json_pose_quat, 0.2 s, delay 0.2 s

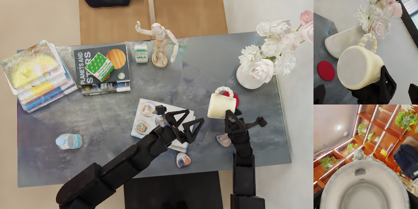R 407 -197 191, 85 34 40, 50 -29 -82, 83. L 386 -62 223, 48 -87 -7, -42 -30 85, 99. Camera 315 70 1002, 16 -2 -99, -10 -100 0
{"right": {"position": [0.407, -0.197, 0.191], "rotation": [0.565, -0.513, 0.192, -0.618], "gripper": 0.083}, "left": {"position": [0.386, -0.062, 0.223], "rotation": [0.592, 0.731, -0.015, 0.340], "gripper": 0.099}}

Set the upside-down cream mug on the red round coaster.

{"right": {"position": [0.384, -0.221, 0.225], "rotation": [0.622, -0.402, 0.258, -0.621], "gripper": 0.042}, "left": {"position": [0.366, -0.109, 0.226], "rotation": [0.655, 0.642, -0.026, 0.396], "gripper": 0.100}}
